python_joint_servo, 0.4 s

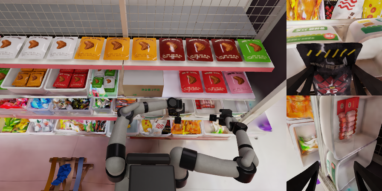R joints -67 100 -77 -94 -1 -16 -23, 383 -508 414, 62 0 -79, 79 0 62, 59. L joints -80 -7 -73 -77 -33 -12 -83, 434 -192 389, 33 10 -94, -3 99 10, 63. Camera -156 21 1486, 54 1 -84, 3 -100 1
right.servo_j([-1.166, 1.753, -1.349, -1.648, -0.018, -0.282, -0.406])
right.gripper.move(0.059)
left.servo_j([-1.389, -0.119, -1.280, -1.345, -0.574, -0.215, -1.440])
left.gripper.move(0.063)

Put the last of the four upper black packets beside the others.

right.gripper.move(0.060)
left.servo_j([-1.402, -0.244, -1.372, -1.203, -0.739, -0.114, -1.350])
left.gripper.move(0.057)
